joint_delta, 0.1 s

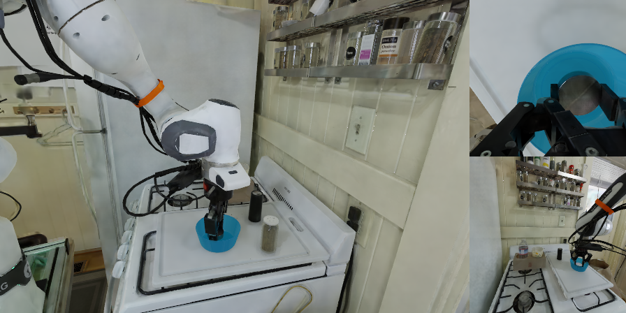R joints -10 3 3 -142 2 143 32, 469 -53 98, -2 3 -100, 66 75 1, 45. Camera 245 -545 504, 45 83 -33, 88 -47 4

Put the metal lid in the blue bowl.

R501509499493481529510460
